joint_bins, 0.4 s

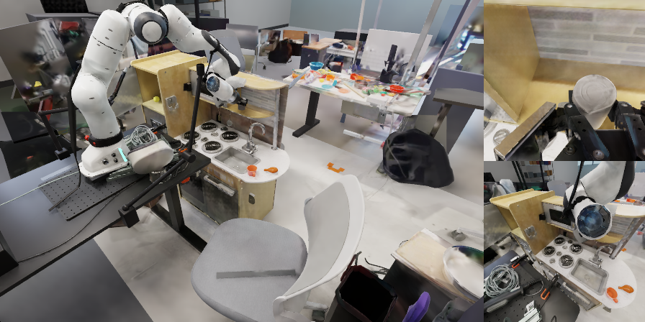R joints -28 34 15 -109 116 160 40, 708 -156 295, 80 19 -57, 21 -98 -3, 38. Camera -317 -1081 903, 60 54 -60, 67 -74 1

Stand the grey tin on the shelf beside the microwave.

131 133 125 134 149 133 116 0
